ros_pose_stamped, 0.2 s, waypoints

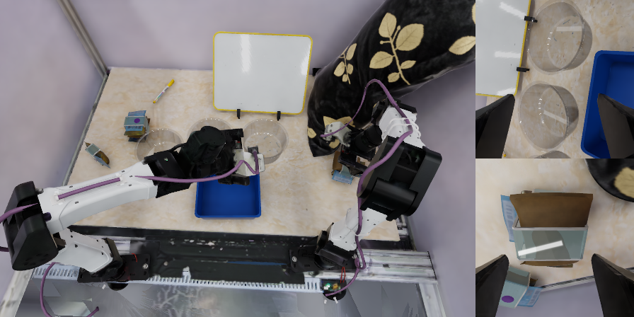R 284 -441 87, 12 24 -96, 94 -35 3, 87. L 258 -62 214, 49 -70 -51, -79 -10 -61, 87. Camera -123 -47 864, 49 -2 -87, -5 -100 0
right_pose: {position: {x: 0.2842, y: -0.4407, z: 0.0875}, orientation: {x: -0.812, y: -0.568, z: -0.116, w: 0.065}}
right_gripper: {position: 0.0874}
left_pose: {position: {x: 0.2576, y: -0.0619, z: 0.2145}, orientation: {x: 0.557, y: -0.668, z: 0.491, w: 0.041}}
left_gripper: {position: 0.0874}

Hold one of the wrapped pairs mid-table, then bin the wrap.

right_pose: {position: {x: 0.2884, y: -0.4419, z: 0.0687}, orientation: {x: -0.824, y: -0.551, z: -0.123, w: 0.052}}
left_pose: {position: {x: 0.2576, y: -0.0619, z: 0.2146}, orientation: {x: 0.557, y: -0.668, z: 0.491, w: 0.041}}
